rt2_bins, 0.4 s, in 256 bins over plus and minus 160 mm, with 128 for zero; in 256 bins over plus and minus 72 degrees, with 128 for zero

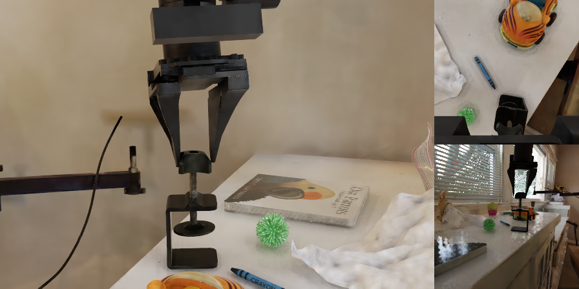R 395 103 122, 9 -20 -97, -98 -21 -5, 35. Camera 421 -465 253, 0 98 -21, 100 0 0

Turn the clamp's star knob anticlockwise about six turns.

0 128 128 128 128 128 128 133
